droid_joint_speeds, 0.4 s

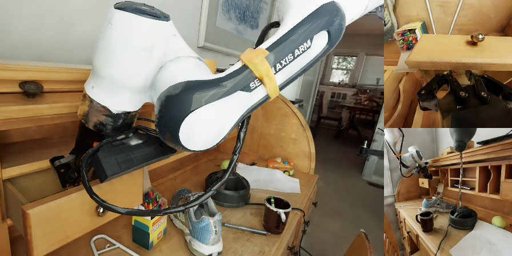R joints -7 37 30 -95 -50 146 56, 737 238 198, 46 -3 -89, 6 100 0, 36. Camera 358 469 436, 51 -82 -25, -83 -55 9

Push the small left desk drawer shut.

[-0.10, -0.39, 0.14, -0.29, 0.09, 0.01, 0.04, 0.57]
